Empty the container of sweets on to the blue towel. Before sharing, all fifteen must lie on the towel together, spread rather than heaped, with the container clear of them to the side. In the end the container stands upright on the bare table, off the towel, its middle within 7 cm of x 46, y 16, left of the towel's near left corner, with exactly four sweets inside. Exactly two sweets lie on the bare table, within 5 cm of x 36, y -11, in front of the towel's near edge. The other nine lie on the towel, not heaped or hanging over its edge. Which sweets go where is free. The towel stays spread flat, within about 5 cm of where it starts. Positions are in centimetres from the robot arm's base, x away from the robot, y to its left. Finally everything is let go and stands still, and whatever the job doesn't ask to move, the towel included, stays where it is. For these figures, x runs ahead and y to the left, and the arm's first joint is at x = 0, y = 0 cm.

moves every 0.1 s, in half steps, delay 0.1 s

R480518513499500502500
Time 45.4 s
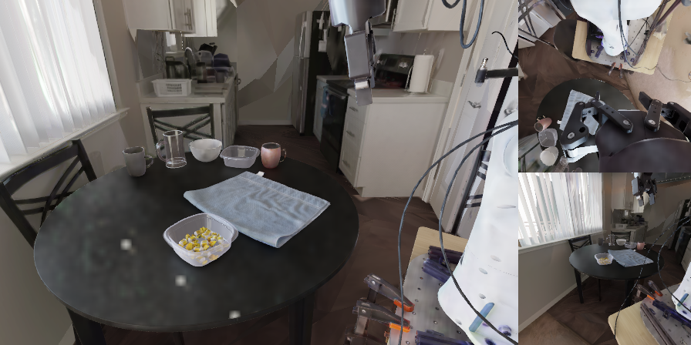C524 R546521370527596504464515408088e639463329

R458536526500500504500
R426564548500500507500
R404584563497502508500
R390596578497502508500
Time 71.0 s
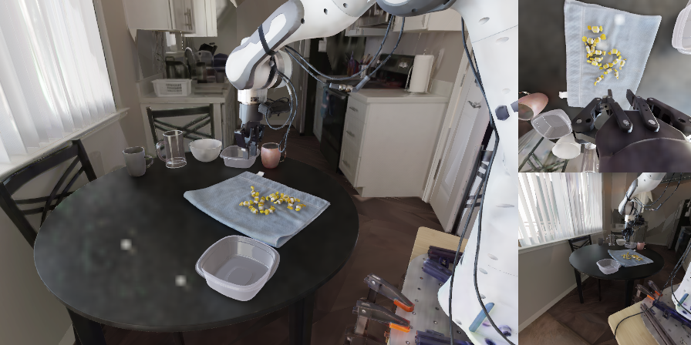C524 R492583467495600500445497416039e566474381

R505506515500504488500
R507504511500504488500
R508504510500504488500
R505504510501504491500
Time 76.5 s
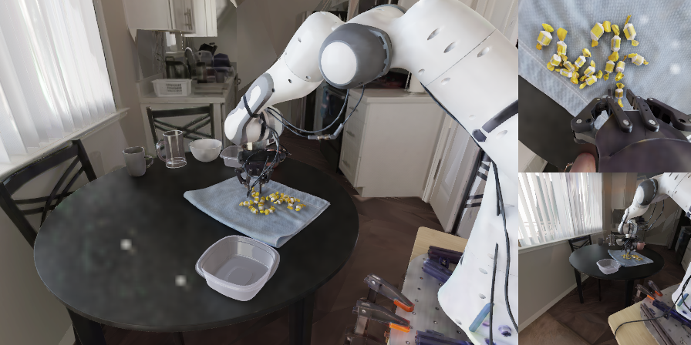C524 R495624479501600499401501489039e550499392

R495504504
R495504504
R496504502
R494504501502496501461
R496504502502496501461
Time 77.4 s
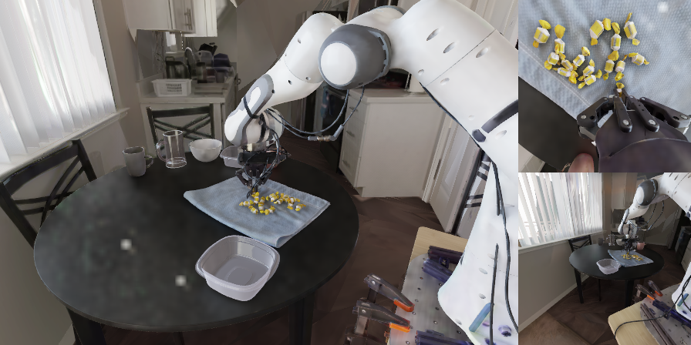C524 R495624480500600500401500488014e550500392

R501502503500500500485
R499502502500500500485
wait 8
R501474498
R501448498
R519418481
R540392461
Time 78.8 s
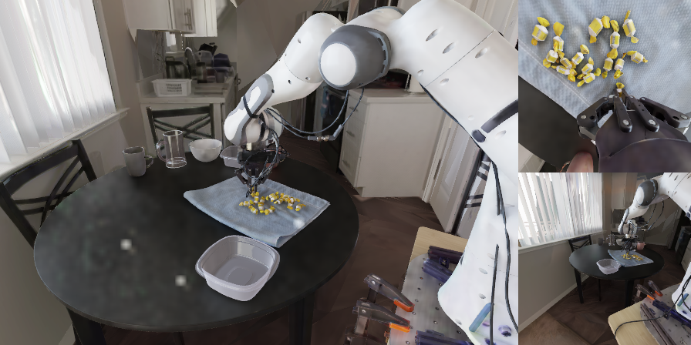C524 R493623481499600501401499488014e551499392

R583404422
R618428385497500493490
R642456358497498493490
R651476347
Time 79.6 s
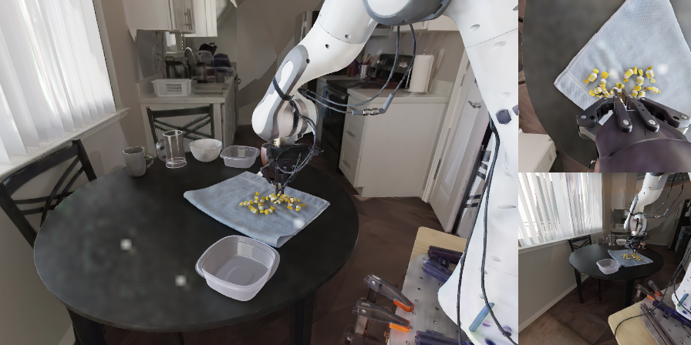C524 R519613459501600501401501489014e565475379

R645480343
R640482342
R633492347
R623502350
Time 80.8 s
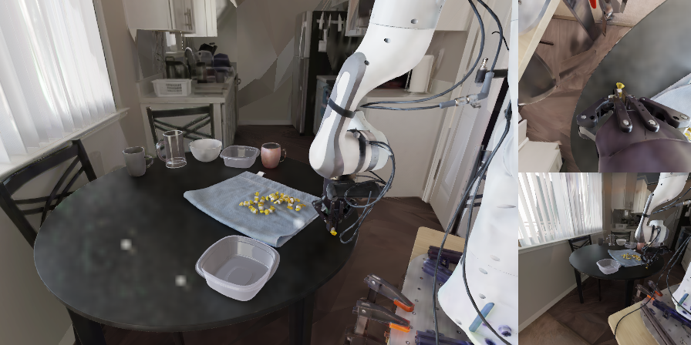C524 R554625424500600501401500488014e579464371

R504500493500500500515
R504498493500500500515
R505498491500500500515
R505498491500500500508
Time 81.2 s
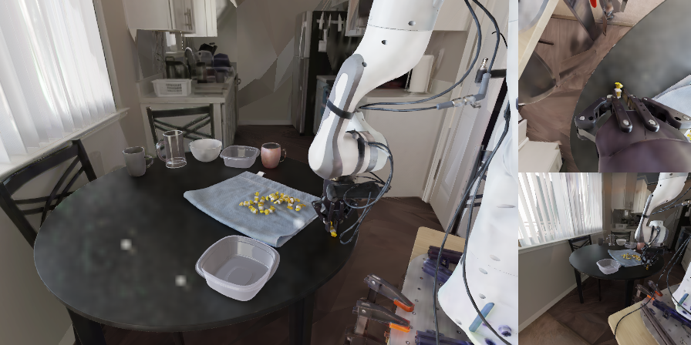C524 R554625425500600501401500488026e579464372

R505498491
R505498491
R504498493
R501496494
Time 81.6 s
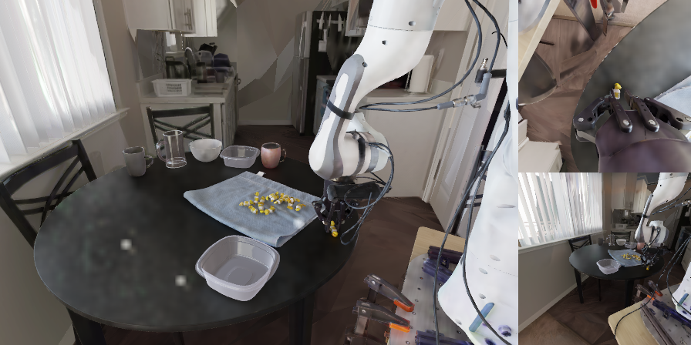C524 R554625424501600501401501488029e579464372

R500496496
R498494496
R497494498
R497496498
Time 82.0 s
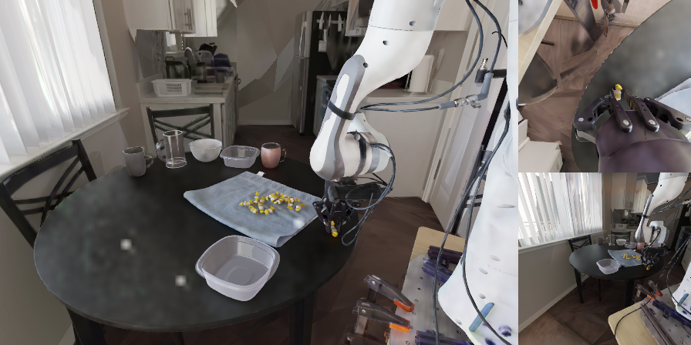C524 R555625424501600501401501488029e579464372

hold
hold
hold
R501470503
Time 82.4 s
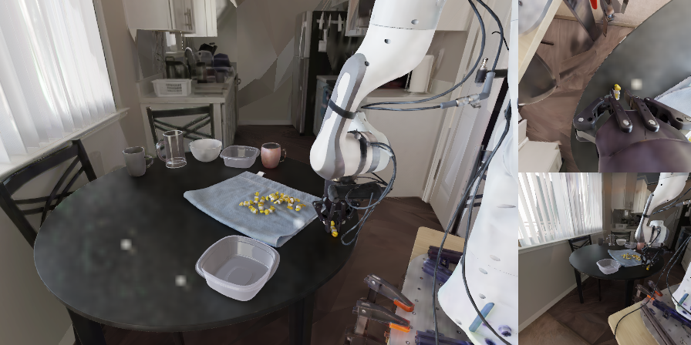C524 R554625423500600501401500487029e580463371

R498440503
R468414518497516501505
R439398526494532501505
R403418550493546503500
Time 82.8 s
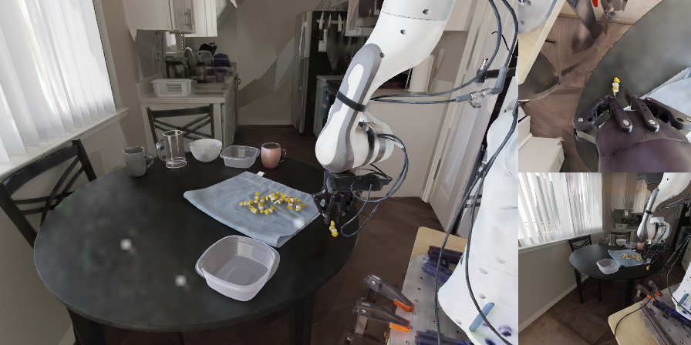C524 R553618426501600502401501490033e584461368

R380446576496552500500
R370476596498554496500
R365500604498556492500
R366518605497554489500
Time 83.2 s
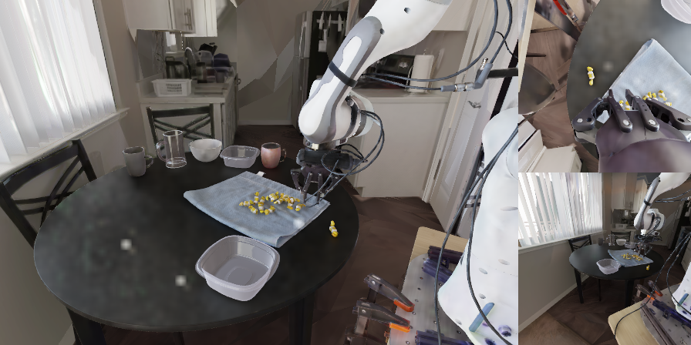C524 R536606435495600501401495514034e586460366

R366528605496554488500
R387532592496546488500
R406532580496538488500
R442530556497526489500
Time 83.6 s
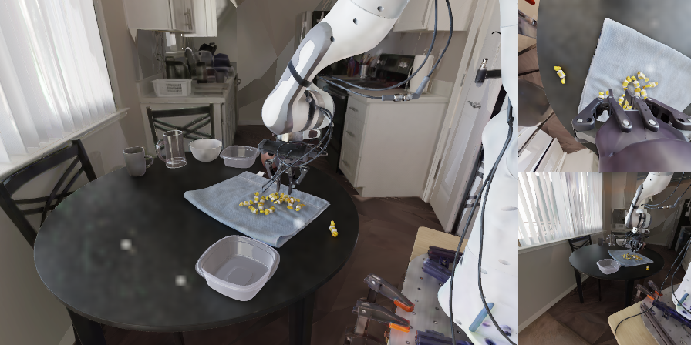C524 R518605448496600502408496538034e571467369

R469528535496516491500
R488524519495510492500
R496520510494506494500
R499516506494506494500
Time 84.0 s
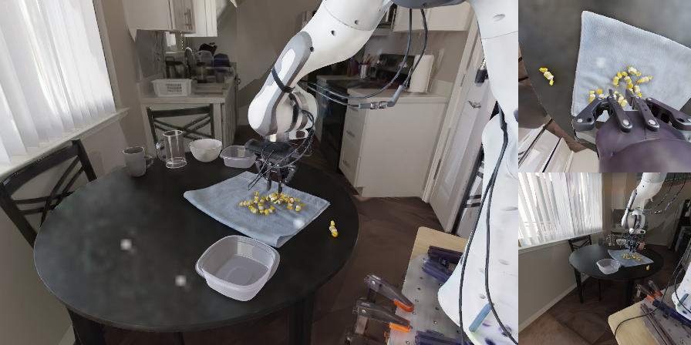C524 R512607452498600502410497544034e565471371

R499516506494506494500
R499514506496504495500
R499512506
R500508504
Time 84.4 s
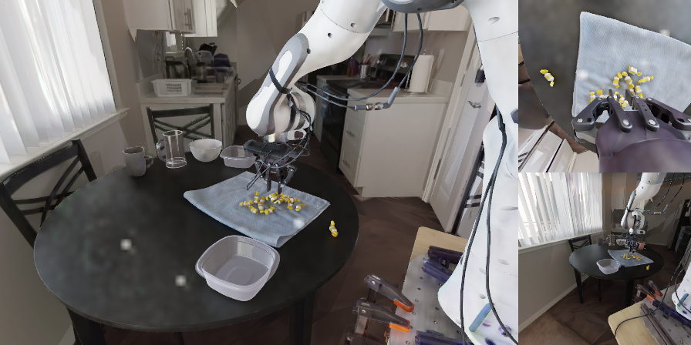C524 R512608453499600500411499546034e563472372

hold
hold
R501496498
R503496499
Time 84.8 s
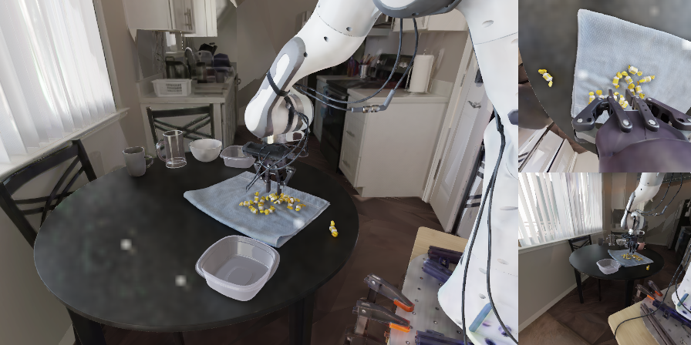C524 R512609454501600500411500546034e562474373

R504496498
R504496498
R504496498
R504496498
R504496498
R502496497
R499522494500496500500
R495550492500494500500
R495572492500492500500
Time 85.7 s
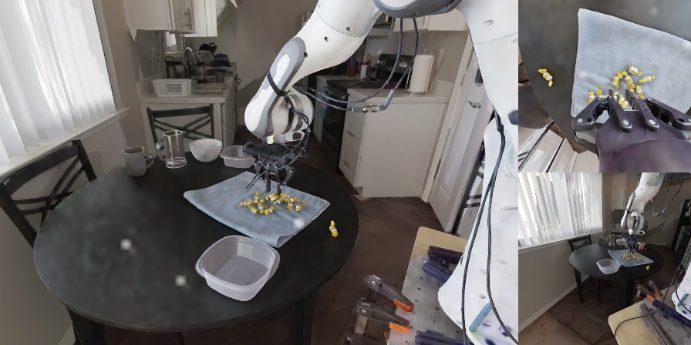C524 R512610453501600500411501546034e562474373

R496588500502494501500
R496584507503494502500
R495574511505496503500
R493552515504496505500
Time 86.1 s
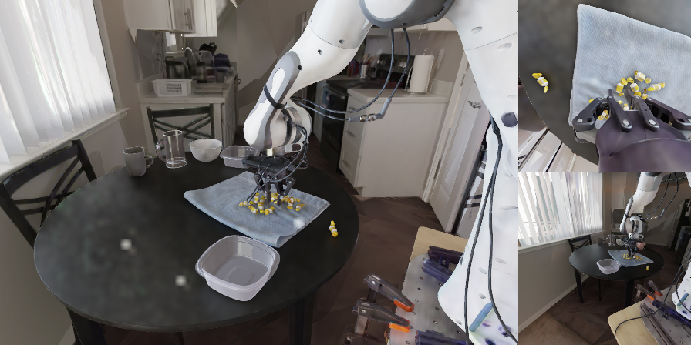C524 R512619451502600498410503544034e559477375

R491532515504496505500
R488520516504496505500
R488514516504496505500
R489514514504496505500
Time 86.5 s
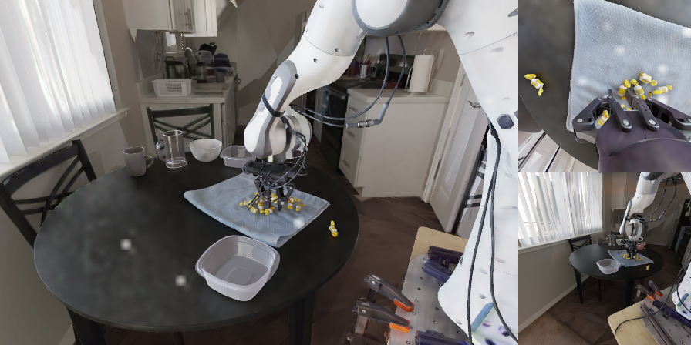C524 R512623451502600499410503544034e557480376

R490514513502496504500
R493514512502496504465
R495512509502498501465
R497508505502498501468
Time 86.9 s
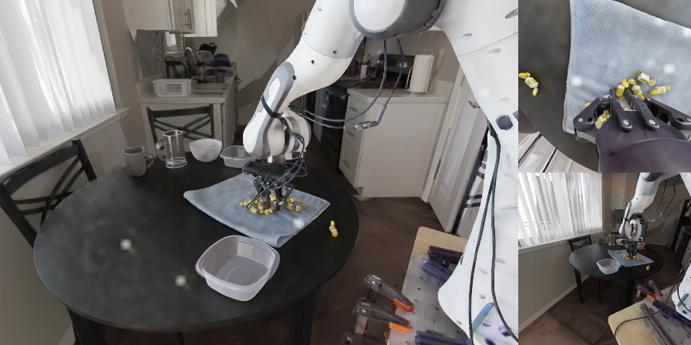C524 R511624452501600500410501543026e556480377

R499502502500500500478
R500498500500500500483
R500500500500500500483
R500500500500500500483
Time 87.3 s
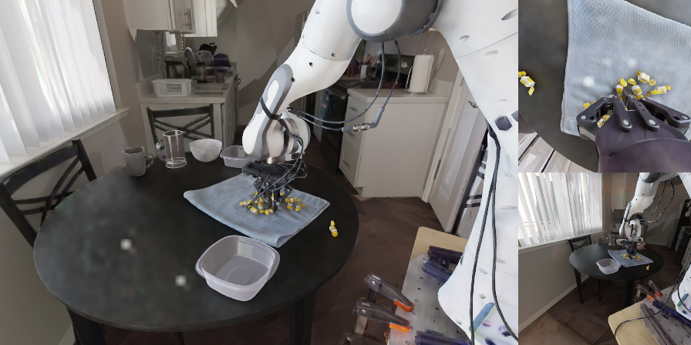C524 R511624453500600500410500543016e556481377

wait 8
R501474498
R501446498
R520416482500486500490
R544392464498472499490
R583410422497458498490
R619436388495450497490
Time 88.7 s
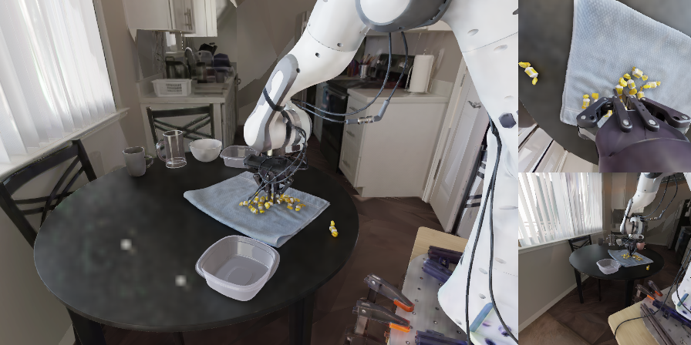C524 R510618455499600503408498538016e558478376

R641466364495446497490
R650484357497444498490
R643500360497444501490
R634510364497444501490
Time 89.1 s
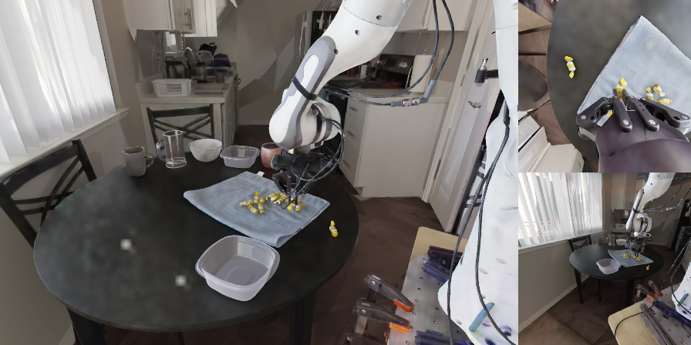C524 R526613443501600501401501514016e572467371

R602532392498458503490
R574550419498470503490
R543556449498484503490
R523554470499492502490
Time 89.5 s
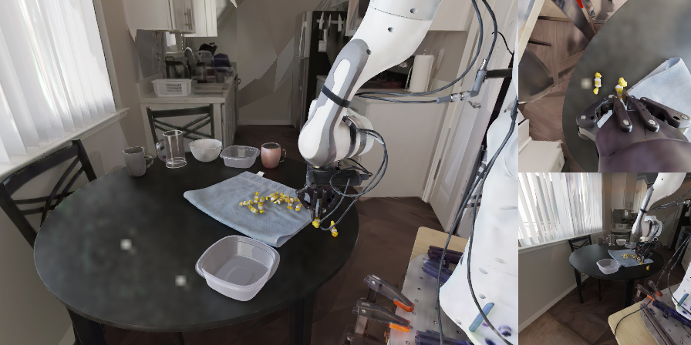C524 R543619427500600500400500491016e580463368

R513540487
R509528494
R507514497
R503504499
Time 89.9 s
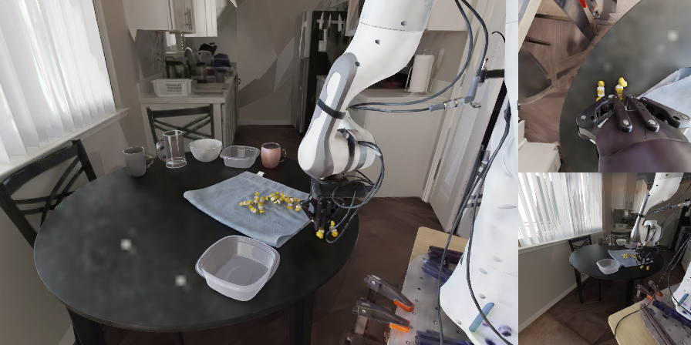C524 R545625424500600500401500488016e576465371

R501500498500498500515
R501498498500498500515
R501500498500500500515
R501500498500500500507
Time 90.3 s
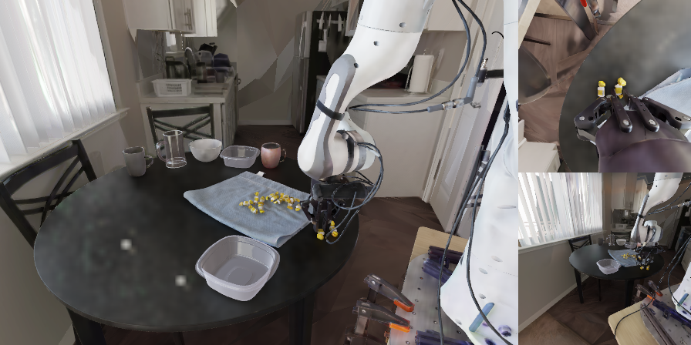C524 R545625424500600500401500488027e576465371

hold
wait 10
R498468499
R497436501
R467408519500506500500
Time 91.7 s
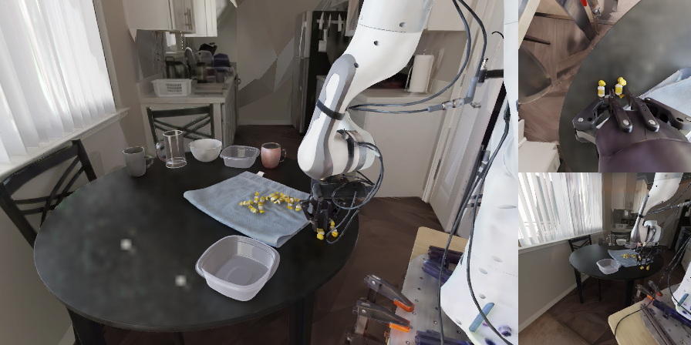C524 R545625425500600500401500488030e576465371

R438390532497514501500
R400410556496518502500
R378440580496520500500
R367472597496522495500
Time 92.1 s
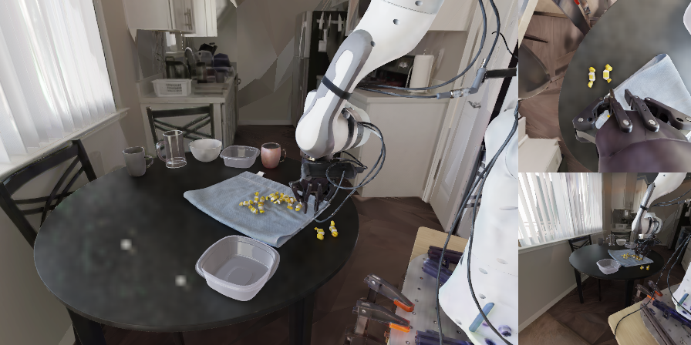C524 R535611431498600502400498491030e582462367

R361496607497522493500
R362512610496522491500
R364522609496522491500
R386522596496520491500
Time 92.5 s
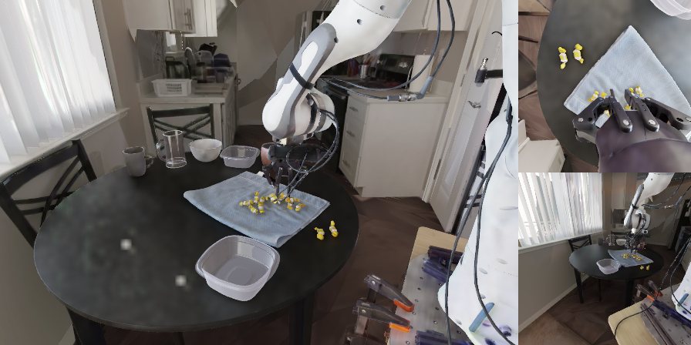C524 R516606445496600502400496499030e572467370

R405520585496518491500
R441516557495514492500
R468510537496510495500
R486506519496508495500
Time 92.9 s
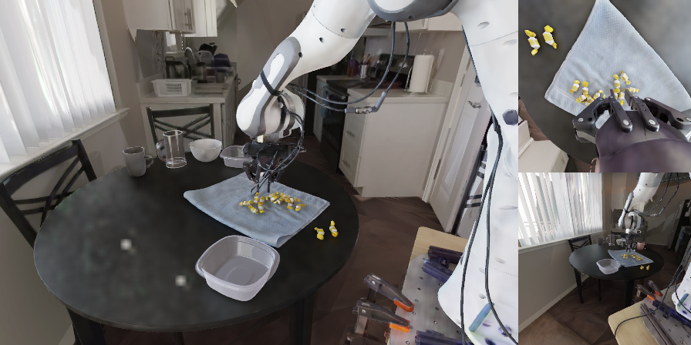C524 R502608455498600502400498504030e561476375

R496500510496508495500
R498498503496508495500
R499498502496508495500
R501498503498506496500
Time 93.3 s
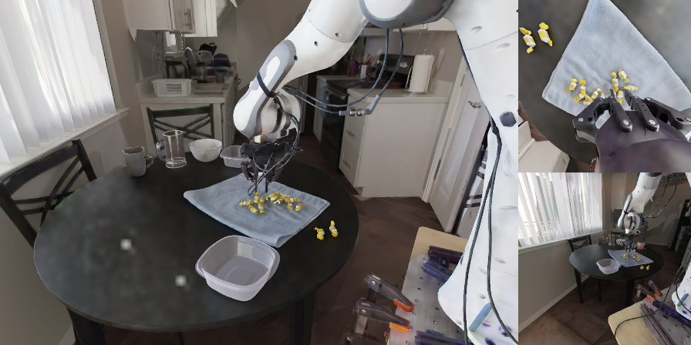C524 R501609457499600502400498505030e559477376

R502500504
R502502504
R503502502
hold
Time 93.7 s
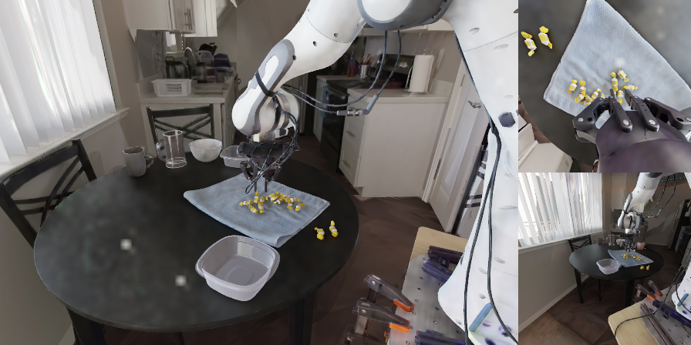C524 R501609457500600500400500508030e559478376

hold
hold
hold
hold
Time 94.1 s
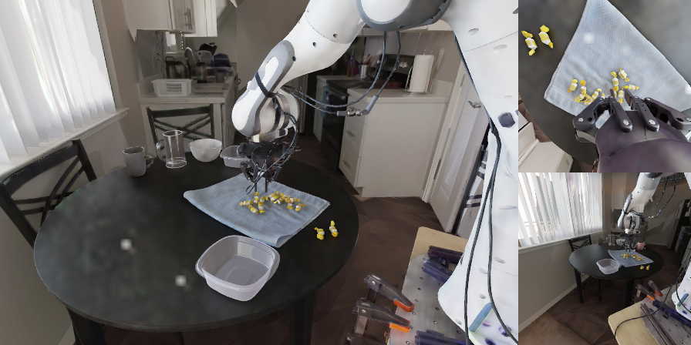C524 R501609457500600501400500508030e559478377

R501524491500502500505
R501550484500504500505
R501572484
R500584488
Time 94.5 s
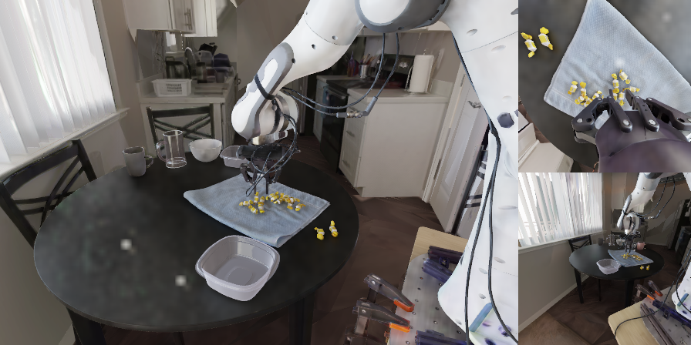C524 R501612456502600500400502509035e558479377

R499576497
R499562502501504506500
R497538505503502507500
R493520507503502507500
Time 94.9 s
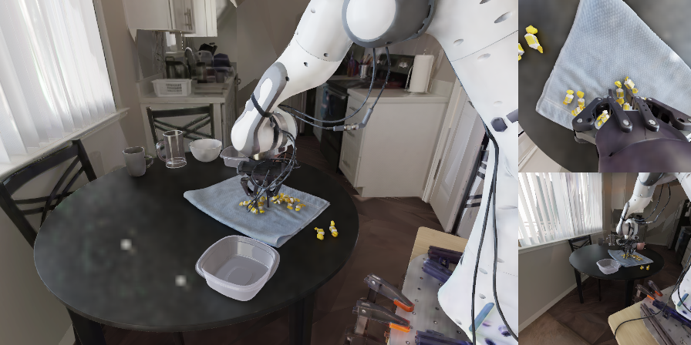C524 R502623454503600499401503510035e554484379

R492506509503500507500
R491502506503500507500
R491502506503500507500
R492502505503500507500
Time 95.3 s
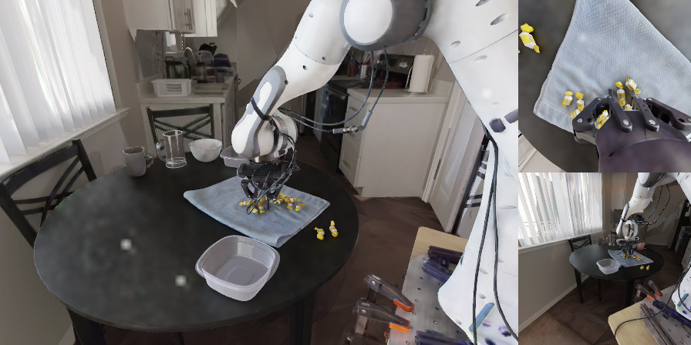C524 R502624454503600499401503510035e554485380

R495502504501498506464
R499504502501498503464
R502504501500498500467
R503502499500498500477
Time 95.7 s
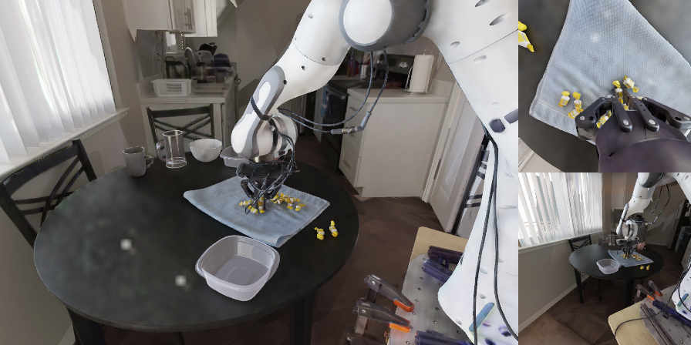C524 R501624455500600500401500511018e554485380

R503500499500498500485
R503500499500500500485
R503500499500500500485
hold
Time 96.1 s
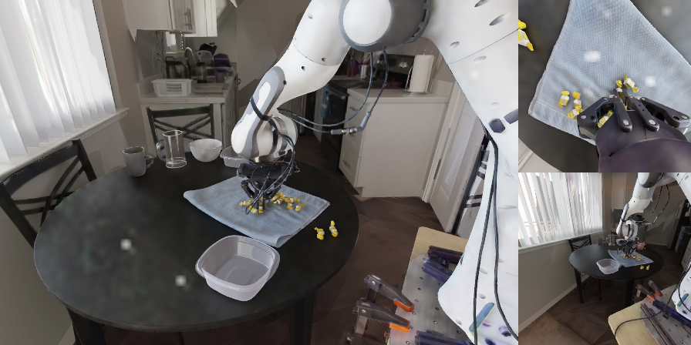C524 R501624455500600500401500510015e554484380

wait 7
R502472497
R502444497
R494412472500488500490
R489384446498476499490
R478396392498456496490
R472418351498440496490
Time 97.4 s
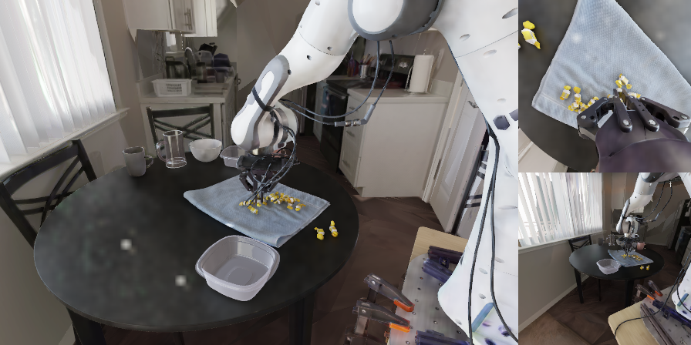C524 R499618455499600501400499506015e556481378

R469444326498432496490
R470464317499428494490
R470470324500426496490
R469470333501426498490
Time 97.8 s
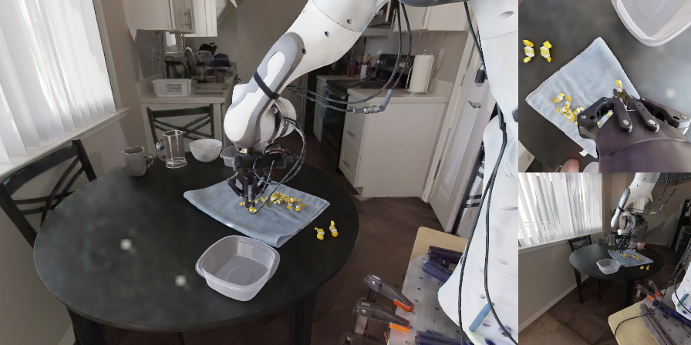C524 R492609429500600499404499471015e563472368

R468470339503426499490
R467470341504426500490
R466470342504426500490
R464472341503426502490
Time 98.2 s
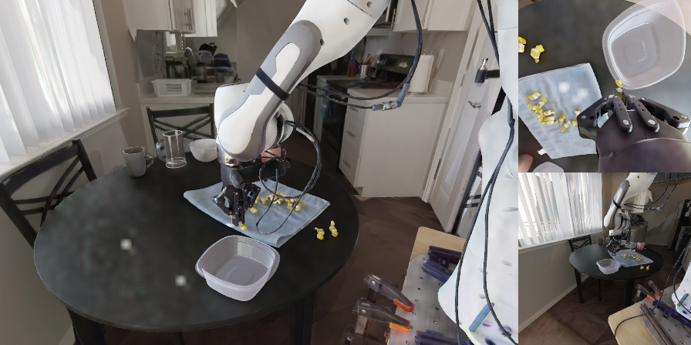C524 R485606403500600499422500437015e566468361

R467508364502434501490
R472544386504442500490
R485578437504460500490
R492600474506478499490
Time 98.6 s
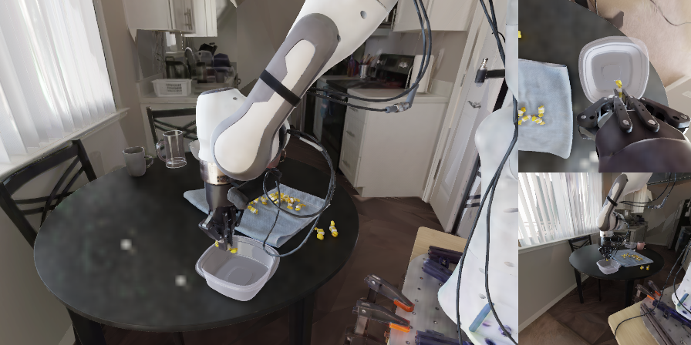C524 R480608381499600498446498416015e566467356

R494596501504490498490
R492582509503494499490
R486552508
R481526505
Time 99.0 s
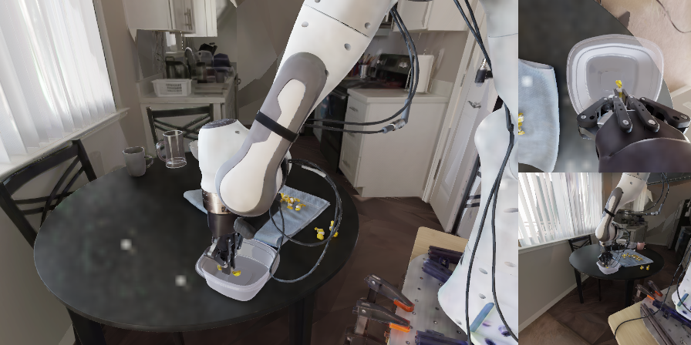C524 R482622379500600500452500412015e559472356

R479508503
R479498503
R480496502500500500515
R483498501500500500515
